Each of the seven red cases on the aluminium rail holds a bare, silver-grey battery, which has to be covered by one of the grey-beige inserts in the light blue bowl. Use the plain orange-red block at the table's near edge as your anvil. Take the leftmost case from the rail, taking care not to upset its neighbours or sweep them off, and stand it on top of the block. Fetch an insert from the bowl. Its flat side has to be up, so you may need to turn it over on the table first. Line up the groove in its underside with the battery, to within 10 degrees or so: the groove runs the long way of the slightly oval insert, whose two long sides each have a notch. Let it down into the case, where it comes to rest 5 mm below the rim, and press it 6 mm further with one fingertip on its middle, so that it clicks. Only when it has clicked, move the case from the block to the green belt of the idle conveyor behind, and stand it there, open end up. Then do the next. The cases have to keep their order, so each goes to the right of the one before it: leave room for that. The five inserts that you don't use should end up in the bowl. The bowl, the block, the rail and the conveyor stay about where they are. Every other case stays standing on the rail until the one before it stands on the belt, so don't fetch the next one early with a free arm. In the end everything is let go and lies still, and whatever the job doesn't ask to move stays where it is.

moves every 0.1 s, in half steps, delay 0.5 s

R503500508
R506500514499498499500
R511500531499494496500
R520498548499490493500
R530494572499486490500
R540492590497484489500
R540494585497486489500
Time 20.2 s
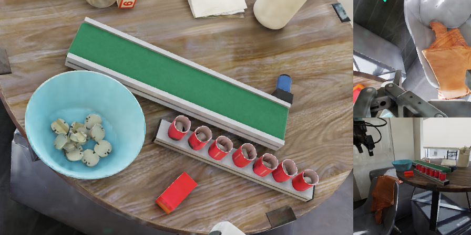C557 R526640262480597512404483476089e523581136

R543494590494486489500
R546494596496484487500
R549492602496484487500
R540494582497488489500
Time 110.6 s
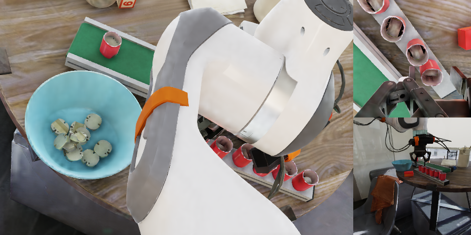C557 R566666332500600500420500439055e520582222

hold
hold
hold
hold
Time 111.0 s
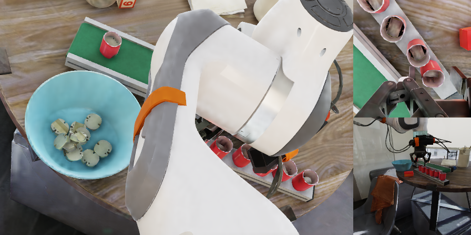C557 R566667332500600499421500439055e520582223

hold
hold
hold
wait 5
R500500500499500499460
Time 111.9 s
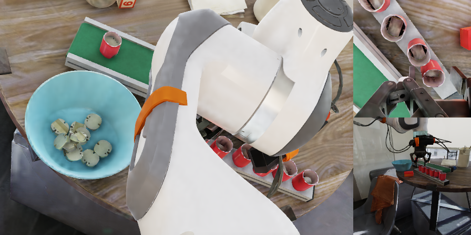C557 R566667333500600500421500439055e520582223

R500500500499500499460
R500500500499500499460
R501500499499500499460
R501502499499500499468
R501502499499500499471
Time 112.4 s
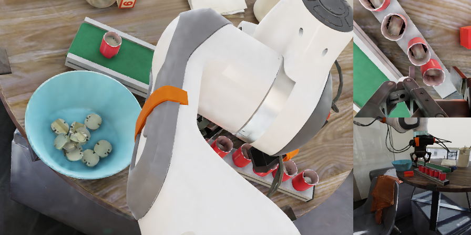C557 R566667333500600500421500439052e520582223

R500502497499500499471
R500502497499500499471
hold
hold
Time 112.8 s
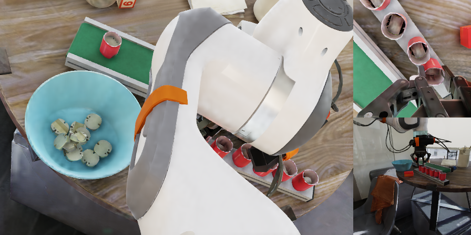C557 R566667333500600500421500439030e520582223

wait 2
R500494497
R500486497
R500468497
R501450499
R501436493500506500490
R500432486500510500490
R497436469500522500490
R491442455500530500490
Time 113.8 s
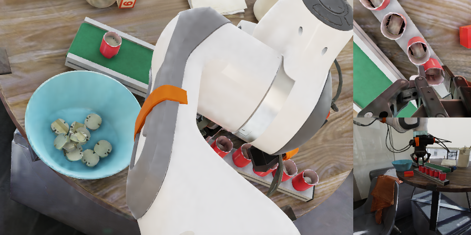C557 R566666333500600499421499439030e520582223

R481458434501540499490
R471474415501544499490
R466494407500544500490
R464508405503542500490
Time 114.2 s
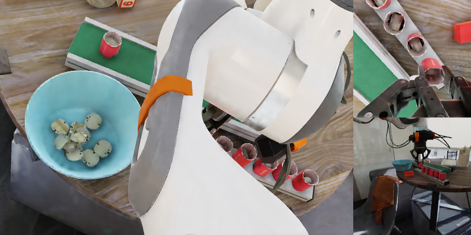C557 R565659333499600499419499441030e520581221

R470518417506536500490
R473524425507530501490
R479518445507520501490
R481518453507516501490
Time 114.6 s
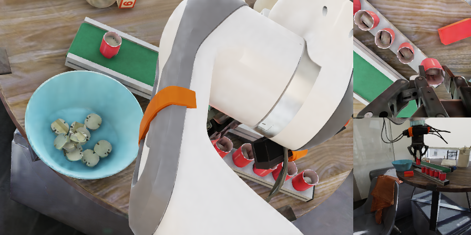C557 R563654325500600497409499458030e520578215

R483518460506512500490
R486514466506510500490
R487516473506508500490
R489514477507506499490
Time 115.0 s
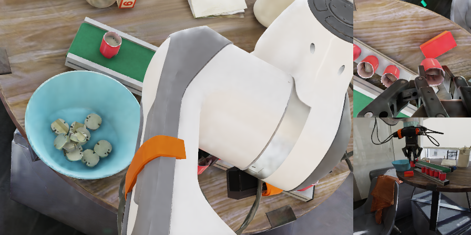C557 R560657316500600497404499472030e519574206

R491514480507504499490
R491514483507504499490
R491514486506502500490
R493512487
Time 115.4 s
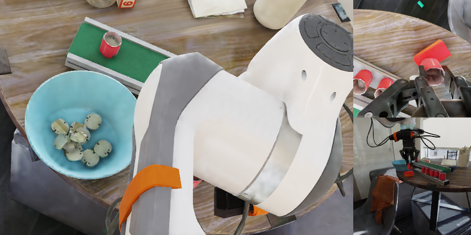C557 R559660312499600497403498477030e520572202

R494510489
R494506492506502500490
R494502492506502500490
R496500493506502500490
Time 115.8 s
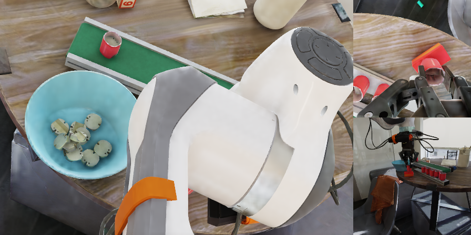C557 R559663311499600497403499477030e520572201

R496498493506502500490
R496498493506502500490
R496498493506502500490
R494498492
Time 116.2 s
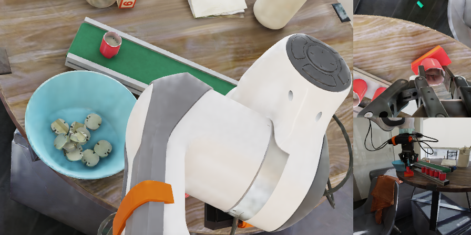C557 R558664311499600497403498477030e520572201

R494498492
R496498493
hold
hold
hold
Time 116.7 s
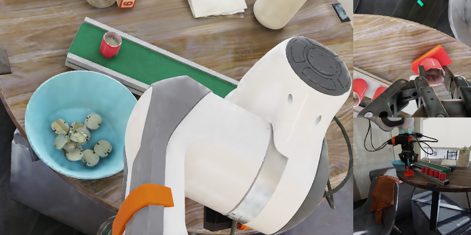C557 R558664311499600499403499478030e520572200

R503500503
R503500503
R503500503
R501500504
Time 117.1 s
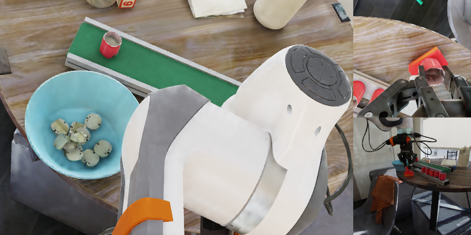C557 R557664310499600500402499478030e520571198

R501500504
R501500504
R501500504
R501500504
R501500504
R501500504
R501500504
R501502504
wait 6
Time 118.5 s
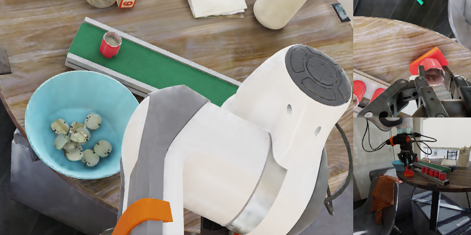C557 R558664310499600500402499478030e520571198

hold
R500498497500500500525
R500498497500500500525
R500498497500500500525
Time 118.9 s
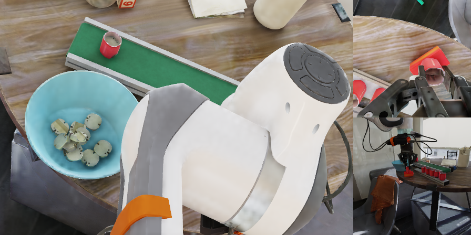C557 R558664310499600500402499478030e520571199

R500498497500500500517
R500500497500500500508
hold
hold
hold
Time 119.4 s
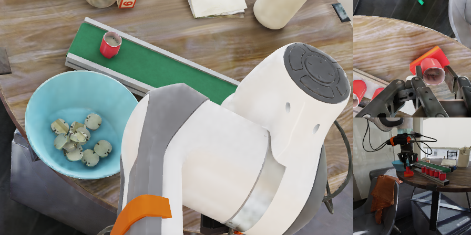C557 R558664310499600500402499478046e520571199

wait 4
R500492497
R500484497
R500466497
R500452497
R494446500497502500500
R490446504497506500500
R480456511496514501500
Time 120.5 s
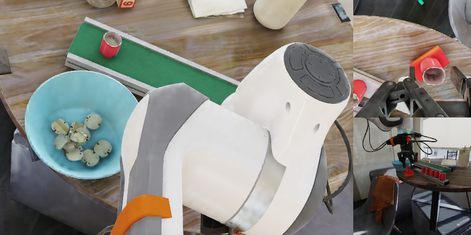C557 R558664310500600500402499478055e520571198

R472464520494522503500
R458472534490532504500
R446478548489538506500
R434488564487544507487
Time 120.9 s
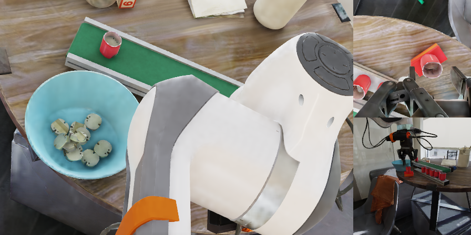C557 R558657310499600500402500479055e520571197

R424496577487546507487
R441504563490534507490
R440510567489534506500
R435512568489536509500
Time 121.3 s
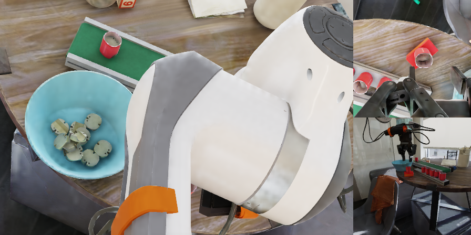C557 R554652312499600498400499493055e519571199

R444508557490530507500
R438514563490532507500
R432520565489536506500
R428528567487536507500
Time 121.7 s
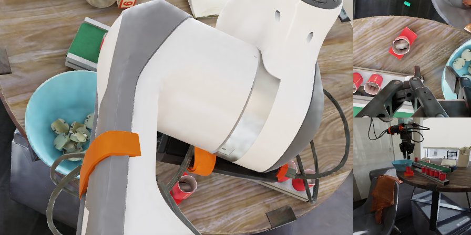C557 R545651320497600494401498513041e517574207

R427536568487536507500
R434544561490528507500
R444546554492522506500
R459536538494514506500
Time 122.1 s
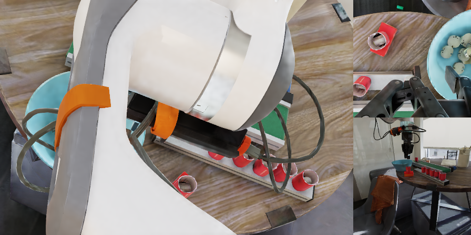C557 R538652327495599491405498531041e515577215

R466532528494508506500
R470530521497506506500
R472524517499504507500
R473526516499502507500
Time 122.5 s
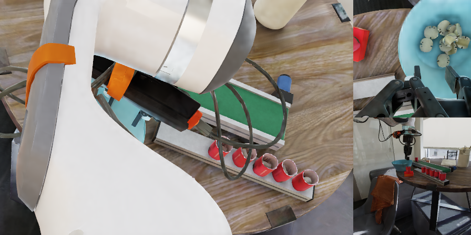C557 R529657334493599488411499545041e512582223

R476526516500502508500
R479526516501502507500
R480528514501502507500
R480528511501502507500
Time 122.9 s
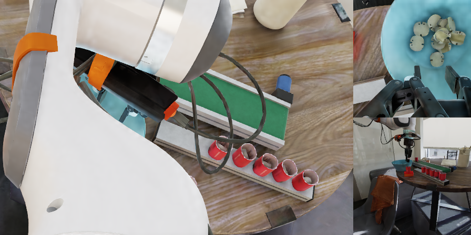C557 R527662336493599486413501549041e511584227

R479528510501502507500
R480528509501500507500
R480524509501500507500
R482520507503500508500
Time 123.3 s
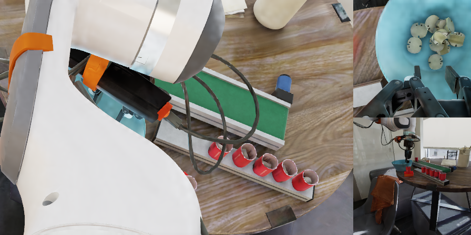C557 R526664337493599485413501549041e511585228

R482516507503500508500
R482514507503500508500
R482512507503500508500
R482512507503500508500
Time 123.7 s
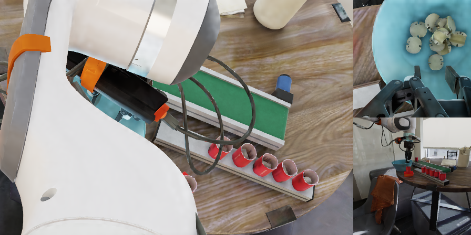C557 R526666337493599485413501549041e511586229

R486512506503500506500
R492508503
R496506501
hold
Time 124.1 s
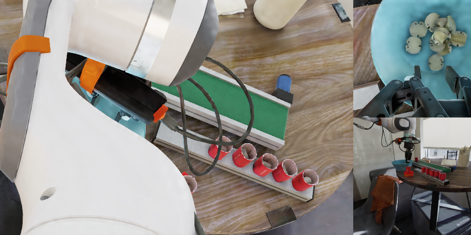C557 R525666337492599485413501549041e511586229

hold
hold
hold
R500504497499500501492
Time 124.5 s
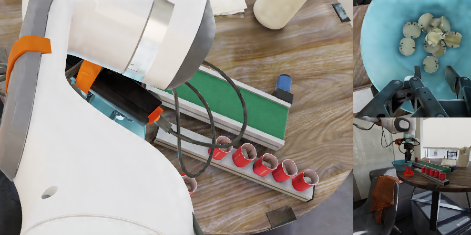C557 R523668338490599486413498550041e511586229

R499510496499500501492
R497514494499500501494
R497518494
R496520496500500503500
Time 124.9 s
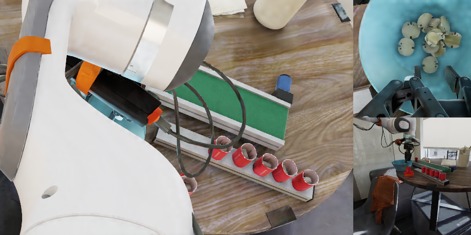C557 R523668338490599486413498549041e511586229

R496518496
R497512497
R497506497
hold
